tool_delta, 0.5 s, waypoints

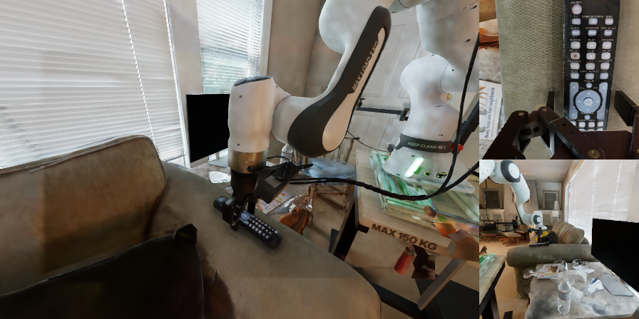R 16 331 331, -2 100 2, -63 1 -78, 71. Camera 485, 1 41 91, 100 -2 0

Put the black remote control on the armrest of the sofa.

R498498414500500500517
